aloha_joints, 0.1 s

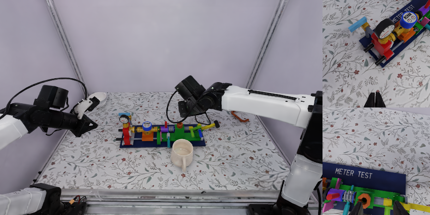R joints 50 103 89 -41 27 30, 353 -94 207, 69 10 -71, 19 -98 4, 36. L joints -11 58 52 -46 18 22, 255 292 206, 52 -43 -74, -64 -77 -1, 0. Camera -173 6 660, 77 2 -64, 1 -100 -2
[-0.196, 1.008, 0.908, -0.807, 0.321, 0.377, 0.00, 0.875, 1.791, 1.554, -0.710, 0.476, 0.515, 0.41]

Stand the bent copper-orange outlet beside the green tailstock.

[-0.196, 1.008, 0.908, -0.807, 0.321, 0.377, 0.00, 0.774, 1.724, 1.518, -0.698, 0.370, 0.386, 0.41]
